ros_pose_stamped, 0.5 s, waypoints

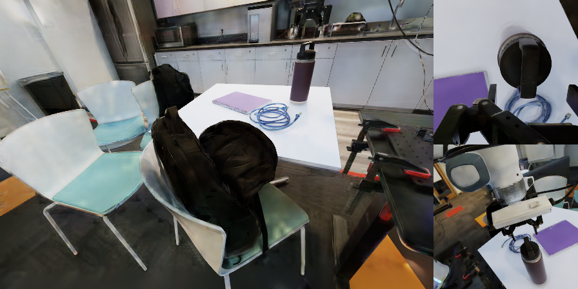R 435 -402 294, 2 0 -100, -83 55 -2, 79. Camera 405 557 378, 40 -72 -56, -90 -43 -10
pose: {position: {x: 0.4353, y: -0.4018, z: 0.2943}, orientation: {x: -0.473, y: 0.881, z: -0.004, w: 0.012}}
gripper: {position: 0.0794}

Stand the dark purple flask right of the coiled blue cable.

pose: {position: {x: 0.4301, y: -0.4052, z: 0.3421}, orientation: {x: -0.470, y: 0.883, z: 0.001, w: -0.004}}
gripper: {position: 0.0874}
